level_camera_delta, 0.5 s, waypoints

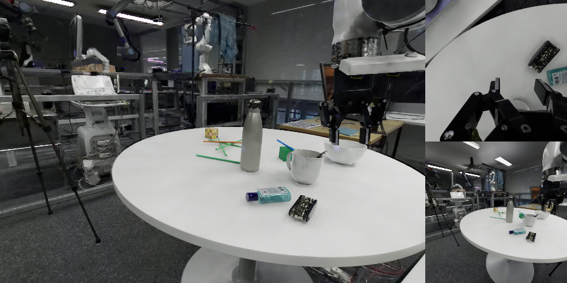R 319 124 488, 9 99 -8, -99 10 7, 58. Camera 307, 1 26 96, 100 -3 0

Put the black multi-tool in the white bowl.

R407585474512558508499
